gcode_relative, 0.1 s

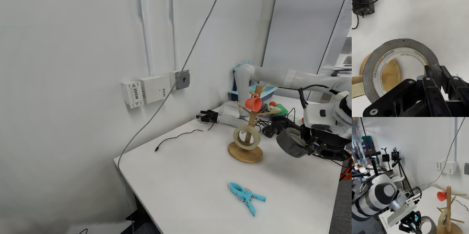R 459 -124 166, 25 -43 -87, -88 26 -38, 16. Camera 444 464 513, 70 -55 -45, -64 -77 -5

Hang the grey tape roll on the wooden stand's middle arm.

G91 G1 X1.6 Y1.6 Z8.7 A1.1 B-2.8 C-2.4 S0.0
